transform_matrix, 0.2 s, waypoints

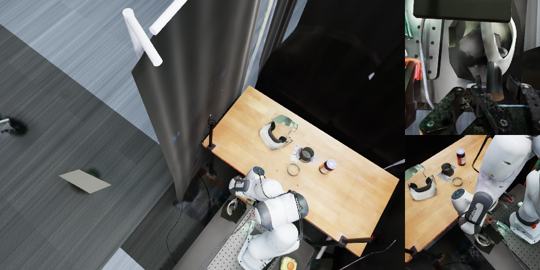R 142 270 25, -35 -3 -94, -10 99 1, 41. Camera -253 241 1870, 28 25 -93, 66 -75 0
matrix: -0.932 -0.102 -0.348 0.142 -0.098 0.995 -0.031 0.270 0.349 0.005 -0.937 0.025; gripper: 0.041

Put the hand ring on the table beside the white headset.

matrix: -0.932 -0.102 -0.349 0.143 -0.098 0.995 -0.031 0.270 0.350 0.005 -0.937 0.027; gripper: 0.001
